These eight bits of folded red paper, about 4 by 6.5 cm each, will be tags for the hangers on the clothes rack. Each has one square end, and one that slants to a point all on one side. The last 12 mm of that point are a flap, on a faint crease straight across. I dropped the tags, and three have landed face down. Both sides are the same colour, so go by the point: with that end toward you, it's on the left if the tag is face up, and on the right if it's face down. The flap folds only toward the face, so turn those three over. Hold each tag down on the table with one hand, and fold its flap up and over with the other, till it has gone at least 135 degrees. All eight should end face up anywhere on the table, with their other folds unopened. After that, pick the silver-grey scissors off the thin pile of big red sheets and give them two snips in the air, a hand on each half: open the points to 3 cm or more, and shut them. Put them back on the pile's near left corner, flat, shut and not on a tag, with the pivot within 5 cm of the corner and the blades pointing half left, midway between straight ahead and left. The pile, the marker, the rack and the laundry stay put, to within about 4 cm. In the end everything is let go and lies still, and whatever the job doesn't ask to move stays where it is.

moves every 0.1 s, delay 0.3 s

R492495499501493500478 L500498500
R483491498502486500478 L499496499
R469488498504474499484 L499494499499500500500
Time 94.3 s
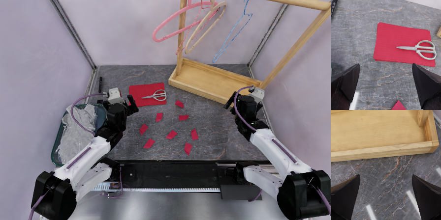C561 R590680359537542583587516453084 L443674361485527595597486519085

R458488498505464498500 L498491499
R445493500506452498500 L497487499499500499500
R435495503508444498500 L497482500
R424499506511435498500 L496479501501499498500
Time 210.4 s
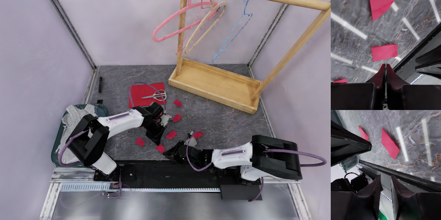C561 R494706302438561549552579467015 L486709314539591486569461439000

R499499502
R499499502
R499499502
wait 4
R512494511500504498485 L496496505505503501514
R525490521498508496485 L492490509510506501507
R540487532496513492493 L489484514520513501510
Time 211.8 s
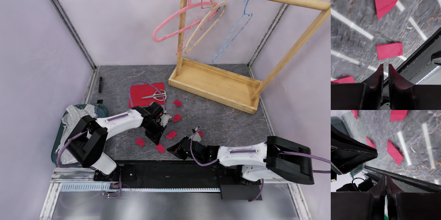C561 R500701309443562554550578462000 L485708316537593492566468432009

R543501522478511480500 L488489518549539512512
R531507518476508481500 L495494519552540514520
R522512515474506481500 L504493522555541513512
R508518512473503483500 L513494522554538511518
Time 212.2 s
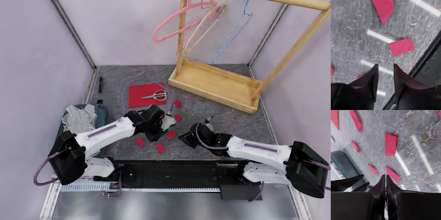C561 R515698323462574555550567445000 L484699321537591518540502408027

R498518511474502485500 L519494522553536510510
R487518509476499488500 L525494519549531506512
R481517507479498490500 L529493516545528504506
R477519502482497491500 L531495513538522500500
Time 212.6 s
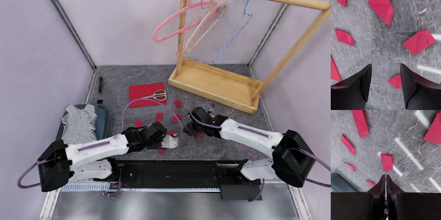C561 R520699332477587543553548430000 L484700322538584539500542409045

R474520498485496492500 L532500511531518498500
R484519494489497494500 L525501512522510496500
R492517490492498496500 L518500513515505495500
R500512489494499497500 L513495514510501493500
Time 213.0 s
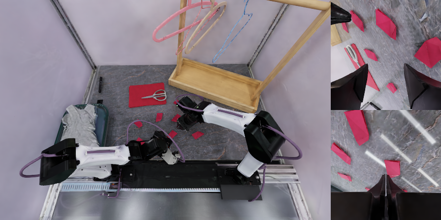C561 R512705339486596525557528423000 L492703323549568555465573441058

R502510492496500498500 L509495512507500493500
R503510492496500497500 L503497509505499495500
R503510492496500497500 L499498506504498497500
R503509492496500497500 L496499505503498497500
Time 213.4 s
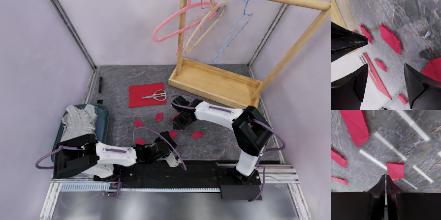C561 R508708339488597520559523423000 L498705325554561558461579453058

R503509492496500497500 L495499505502498498500
R503509492496500498500 L494500505502498499500
R503508493496500498500 L494500504502498499500
R502505493497500498500 L494500504
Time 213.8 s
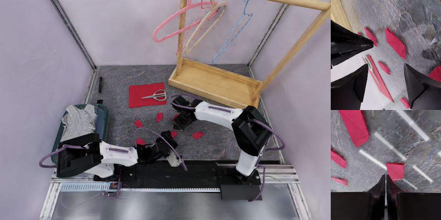C561 R508709338488597519560523423000 L500705325556558559463581455058

R502503495 L496500504
R502501496 L498499504
R503501498 L500498502
R502501499
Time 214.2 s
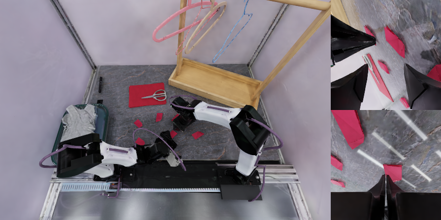C561 R509710337489598517560521423000 L499705326556557560463582456058

hold
hold
hold
R501502501 L499507500
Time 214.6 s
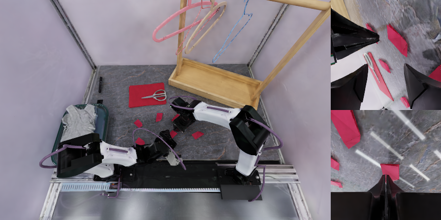C561 R509711336490598516561519423000 L498704327556556561465583456058

R502504501 L499512501499500501500
R502505501 L500517502
R501506501 L501517503
R499504503 L505512504
R498503505 L507508504500501497500
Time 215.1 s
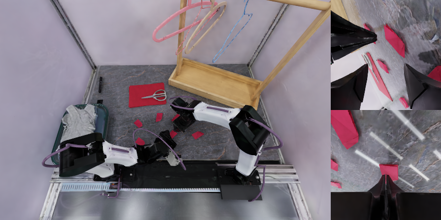C561 R509711336490598516561518423000 L498707327555557561464582456058

R497502506502501502500 L508505504
R497501506502501503500 L506505504
R497501506502501503500 L506505503497501500500
R496501506502501502500 L506505503497501501500
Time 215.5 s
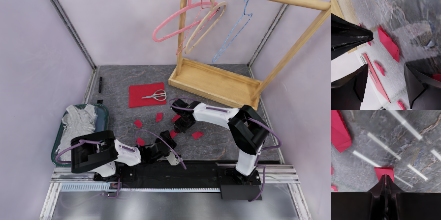C561 R510713335492599514561516423000 L498710328554556563464583457057

R496500506503501502500 L506504502497502501488
R496500507503501502500 L505504500497502501488
R496501507503501503500 L505503499497502501480
R496502507503501503500 L506500499497502500488
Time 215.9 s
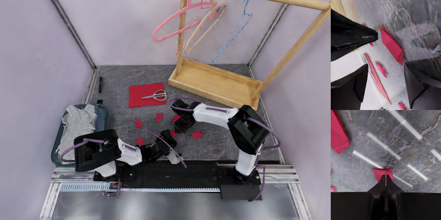C561 R511714335492599514561516422000 L499710330555555563466584457056

R496506507502501502500 L506499499498502500487
R496509507502501502500 L507498500498502499494
R499512505502501501500 L507497500499501499495
R501513504501501500500 L507497501
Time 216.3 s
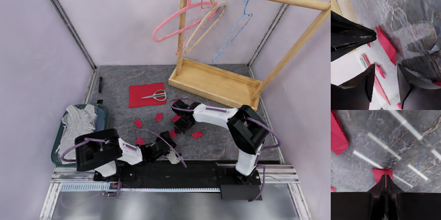C561 R511715335491599514561516422000 L499712330554557562464582456034

R502511504 L507496502
R502510504 L506496502
R501510504 L505498501
R501510503 L504498501
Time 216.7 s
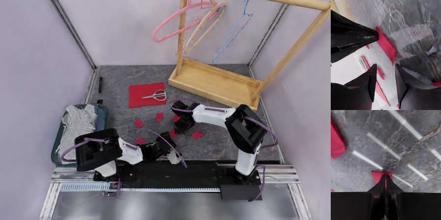C561 R510717335492599514561516422000 L499712330554558561463582455029

R501510503 L504498501
R502510504 L503498501
R502509504 L503499501
R502509504
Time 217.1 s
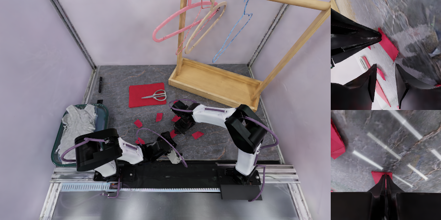C561 R510717334491599514561516422000 L500711330555557561464582455029

R502509504
R501509503
R501509503
R502509503
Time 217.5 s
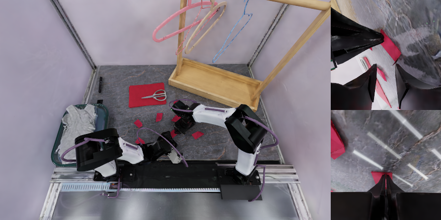C561 R510717334491599513561516422000 L501711330555557561464582456029

R502509503
R502509504
R502509504
R502509504 L499501499500500500494
R502509504 L499500498500500500494
R502509504 L500501500500500500493
R502509504 L501500501
R502509503 L502502502500500500494
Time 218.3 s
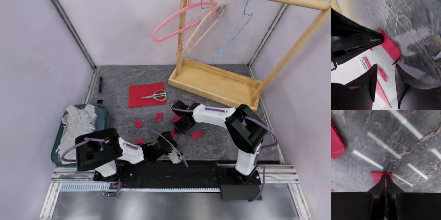C561 R510717334491599513561516422000 L501711330555557561464582455025

R502509503 L503502503
R502509504 L504504504500500499495
R502509504 L504504504
R502509504 L504505504
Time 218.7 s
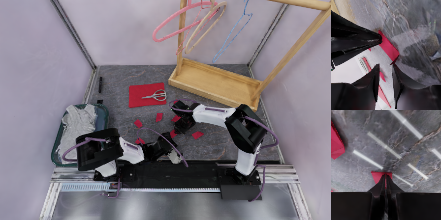C561 R510717334491599513561516422000 L501712330555558560463581455018

R502509504 L503506503
R502509503 L501509502
R502509504 L500512500499501501500
R502509503 L500512500
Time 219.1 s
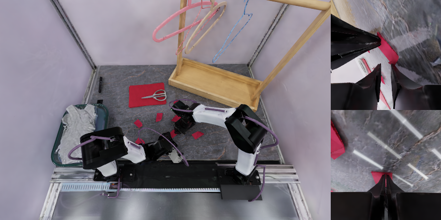C561 R510717335491599513561516422000 L501713331554558561464582455015

R501509503 L500512499
R501509503 L500512498497502501500
R501509503 L500512497497502501500
R501509502 L504496499499502498500
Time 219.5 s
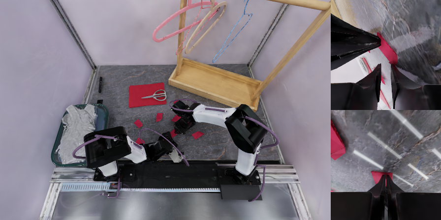C561 R511717335491599513560516422000 L502713332554556563465583456014

R501509502 L507480502500501495500
R493494507504500503500 L506475501500502496500
R486478513506500506500 L504471499499502497500
R491474509505500504500 L501479497499502500500
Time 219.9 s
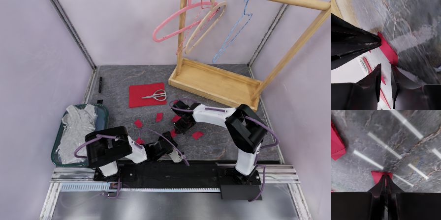C561 R511717335491599514560516422000 L502713332554556563465583457014

R496471506503500501500 L496491495497501503500
R496472506503500501500 L495500495497501504500
R495473506504500502500 L496501496498501503500
R495476507504500503500 L499497498
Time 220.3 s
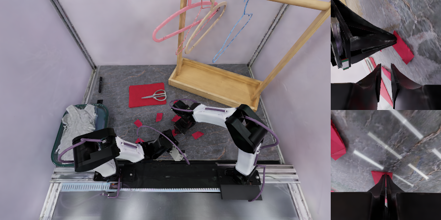C561 R511717335491599513560516422000 L503707332557554562467584457014

R494477507505500503500 L502493499
R494477508505500503500 L502492500
R493477508505500503500 L502492500
R493479508505500503500 L503492500
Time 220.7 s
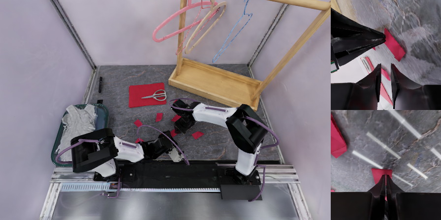C561 R511715335492599512560515422000 L501709331554559560462581455014

R495486506504500502500 L502495500
R498495503 L501498500
R501502500
R501503500
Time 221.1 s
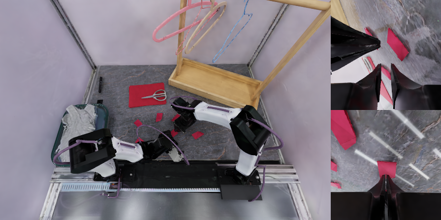C561 R510710336490598515560519422000 L502707331555558560464582455014

R500503500
R500503500
R500503500
R500503500
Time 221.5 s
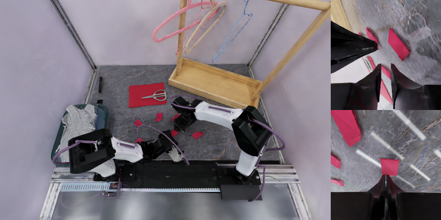C561 R510709336490598517560519422000 L502707331555558560464582455014

R500503500
R499503500
R500503500
R500502500
R497494517503497503500 L494494506500495500508
R494486535507493506500 L487488513500491500508
R484480559514483510500 L476481525500482500522
R476478575519474514500 L465478535501475500516
R460486575523463517500 L457485540500470501527
R447494567524455518500 L452494540499469503517
R441505545522455517500 L455506534498472504516
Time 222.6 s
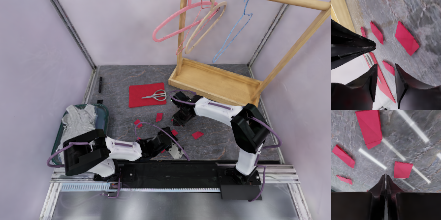C561 R508707343486597520562524426000 L501704334553557563467582453027

R439510528520458516500 L462512529499477504505
R457508513515470512500 L475520519499485504500
R471503506512480509500 L484523513499491504500
R482496504509487508500 L492518509500495502500
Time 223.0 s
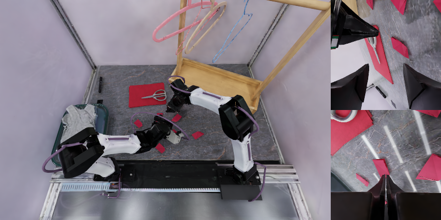C561 R495707366464588530577547457000 L488698348533555576484583447056

R488494506507492507500 L496512509501496500500
R492496505505494506500 L497508507501497499500
R494497503504495505500 L497507505501497500500
R495498503503495504500 L497505503
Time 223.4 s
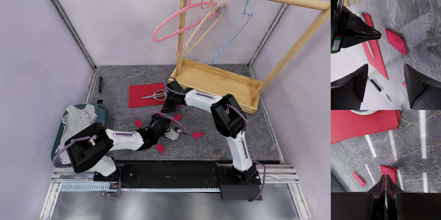C561 R488711367454584529581553475000 L484703351525558577485581443057

R496499502503496504500 L497506502
R496499502503496503500 L497506502
R496499502503496503500 L497506502
R497500501502497503500 L496505502
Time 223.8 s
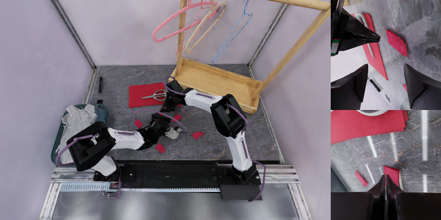C561 R487711368453583530580555477000 L484703352525558578487582444057

R499501500501498502500 L496502502
R500502499 L497500501
R502503498 L498500500
R502502499
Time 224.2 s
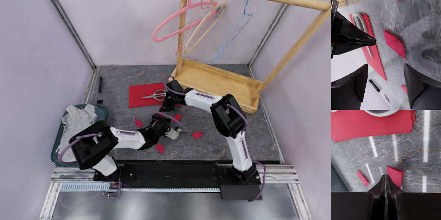C561 R486710369449580531580557481000 L484705352524558578486581444057

R502502500 L499502499
L499502499
L499502499
hold
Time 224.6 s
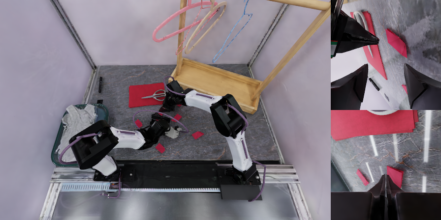C561 R486710368449580531579558482000 L483704353523557579488582444057

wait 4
R501501500 L499507500
R501502500 L499512501
R501504500 L499517502
R501505500 L499519502
R501505500 L501515503
R500505500 L503511505
R499503501 L503506506
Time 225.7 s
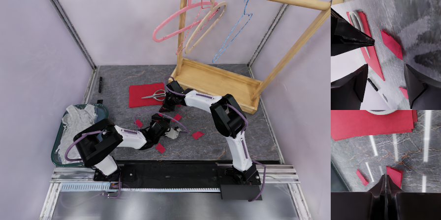C561 R486710368449580530579558481000 L483707353522558579487582444057

R499502502 L501506506
R499501502 L500506506
R499501502 L501506505498502501500
L501505503497503502488
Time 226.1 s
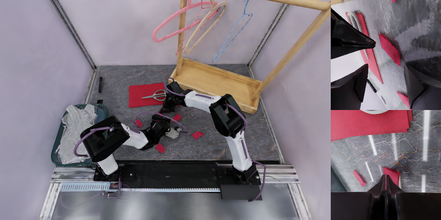C561 R486712367449581529580557481000 L483710355522556580489583445057

R499501502 L501505502497503502488
R500503501 L502503501497503502480
R500504501 L504500501498503502489
R500508501 L505500500499503502487
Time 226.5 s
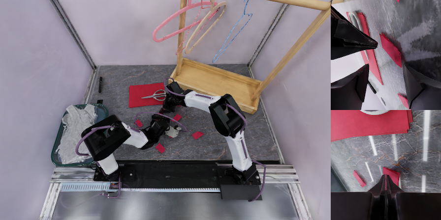C561 R486713368449581530580557481000 L483711356522555580490583445050

R499510501 L505499501499503502494
R501513499500500499500 L506498502500503501494
R503515498499500498500 L505498502499503501500
R503512498 L505498503
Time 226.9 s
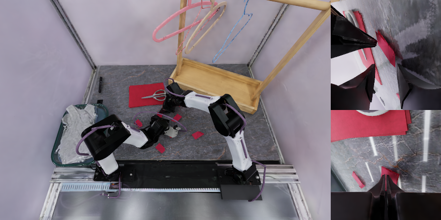C561 R486714368449581530580557481000 L482711356522557579490582444032

R504511498 L505497504
R504511497 L503498503
R504511497
R504511497
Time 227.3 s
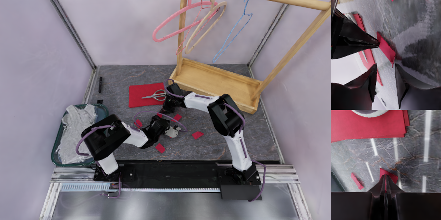C561 R486715368448580530579558481000 L483712356522558579488582444028

R504511497
R504511497
R504510497
R504510498
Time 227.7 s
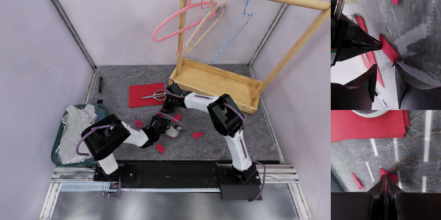C561 R486716368448580530579558481000 L484711357523557578487582444028

R505510498499500497500
R505510498499501497500
R505510498499501497500
R505510498499501497500
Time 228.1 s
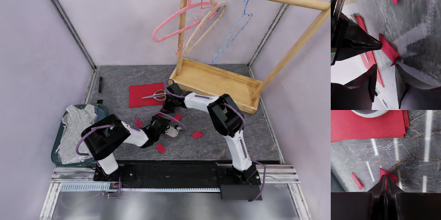C561 R486716368447580530579559481000 L484711357523558578487582444028

R505510499499501497500
R506510499499501497500
R506510499499501497500 L499500500500500500494
R505509499499501497500 L499500499500500500494
R505510499499501496500 L499500501500500500494
R505510499499501496500 L499501503
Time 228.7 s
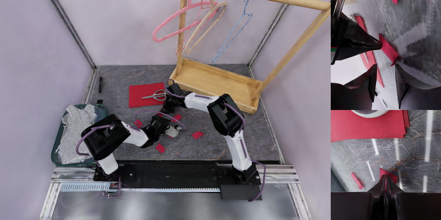C561 R486716368447579529578559481000 L484711357523558578487582444028

R506510499499501496500 L500502504500500500495
R506509499499501496500 L501504505
R506510499499501496500 L502506504501500500494
R505509499499501496500 L502506505
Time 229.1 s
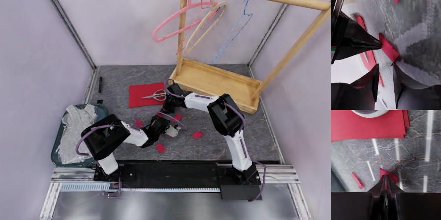C561 R486716368447579529578559481000 L483711358523558578488582443021

R506510499499501496500 L502507504
R505509499499501496500 L501507503
R505509499499501496500 L500510501500501500500
R505509499499501496500 L499513499498501501500
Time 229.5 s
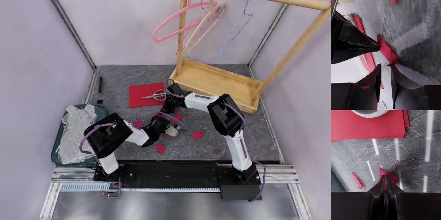C561 R486716368447579529578560481000 L483713359522558578487581443014

R506509499499501496500 L499513499
R506509499499501496500 L499512499
R506510498499501496500 L499512499
R506510497498501496500 L499512498
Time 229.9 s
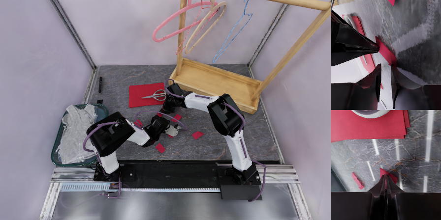C561 R486716368446579530578560482000 L483714359522557579487582444014

R506510497498501496500 L502496501500501498500
R506510497498501496500 L505480505503500496500
R501494501500501498500 L504475504502500497500
R497478504502500501500 L503471502
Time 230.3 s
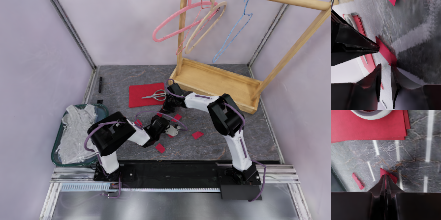C561 R485716368446579530578560482000 L483714360521556580487583445014

R500474502501501499500 L500478499500501499500
R503471499500501497500 L497489495497501501500
R503472499 L497497495497501502500
R502473499 L498498496
